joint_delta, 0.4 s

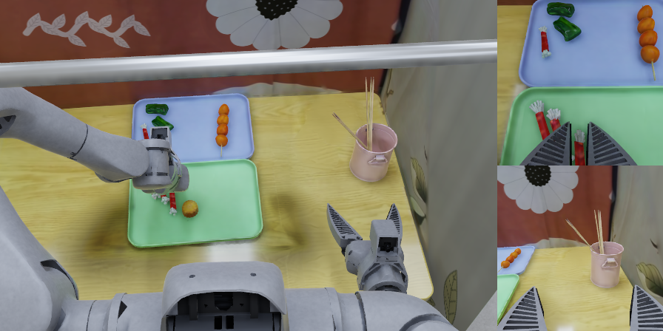R joints -143 5 8 -166 4 -25 6, 356 -265 158, 93 -2 -37, -3 -100 -1, 119. L joints -49 32 150 -127 -154 -19 44, 518 138 37, 47 1 -88, 3 -100 0, 20. Camera -236 -16 1149, 58 -2 -81, -4 -100 0

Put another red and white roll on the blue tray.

L520491504501512478500499
